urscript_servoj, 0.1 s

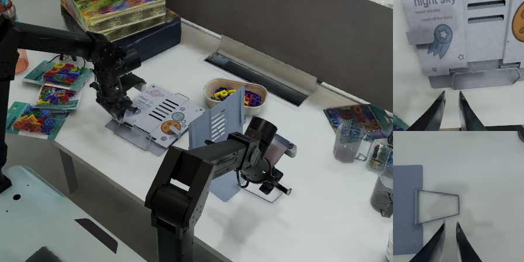R joints 7 90 60 -28 9 12, 390 -278 80, 51 -10 -85, -14 -99 3, 16. L joints -16 108 80 -55 -1 -13, 351 193 51, 9 -2 -100, -7 -100 1, 20. Camera -370 -648 1054, 57 44 -70, 62 -79 1
servoj([0.1278, 1.5788, 1.0512, -0.4880, 0.1550, 0.2121]) # right
rq_move(209) # right
servoj([-0.2712, 1.8833, 1.3936, -0.9678, -0.0251, -0.2205]) # left
rq_move(197) # left

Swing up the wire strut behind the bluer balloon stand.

servoj([0.0742, 1.6577, 1.0917, -0.4737, 0.0867, 0.1569]) # right
rq_move(210) # right
